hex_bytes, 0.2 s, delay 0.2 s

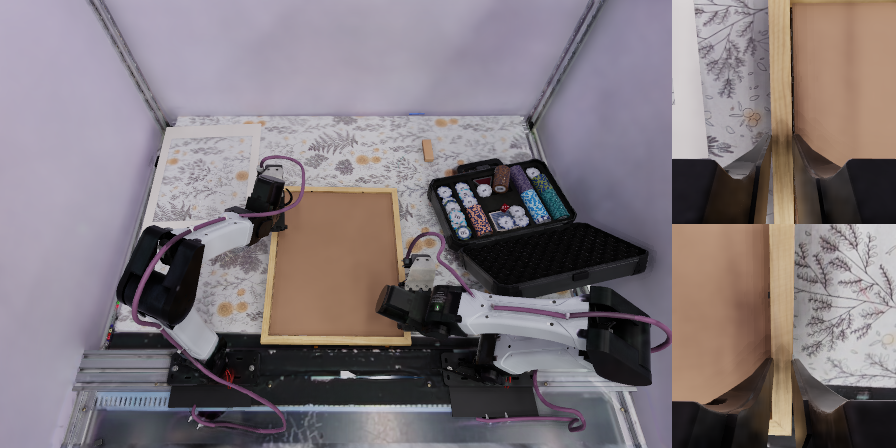R 142 913 289, -6 85 52, 100 7 0, 16. L -180 908 549, 1 73 68, 100 2 -3, 16. Camera 954, -2 86 50, 100 2 0

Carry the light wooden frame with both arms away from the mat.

7EC80382D7EE7F7805FFF7E880781C800800800FFF
